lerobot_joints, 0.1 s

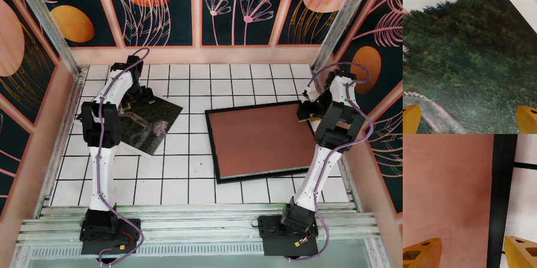R joints -22 136 118 -76 -11 -31, 419 -453 42, 0 20 -98, 12 -97 -19, 51. L joints -7 140 124 -65 -3 -24, 511 251 43, 17 3 -98, 28 -96 2, 78. Camera -165 1 948, 50 -1 -87, -2 -100 0
{"right_j1.pos": -21.6, "right_j2.pos": 136.0, "right_j3.pos": 117.6, "right_j4.pos": -75.6, "right_j5.pos": -10.5, "right_j6.pos": -31.2, "right_grip.pos": 55, "left_j1.pos": -6.8, "left_j2.pos": 139.7, "left_j3.pos": 124.3, "left_j4.pos": -64.7, "left_j5.pos": -2.9, "left_j6.pos": -23.8, "left_grip.pos": 84}

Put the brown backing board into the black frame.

{"right_j1.pos": -21.7, "right_j2.pos": 136.0, "right_j3.pos": 117.6, "right_j4.pos": -75.6, "right_j5.pos": -10.6, "right_j6.pos": -31.3, "right_grip.pos": 54, "left_j1.pos": -7.7, "left_j2.pos": 140.6, "left_j3.pos": 121.4, "left_j4.pos": -61.6, "left_j5.pos": -4.2, "left_j6.pos": -22.9, "left_grip.pos": 86}
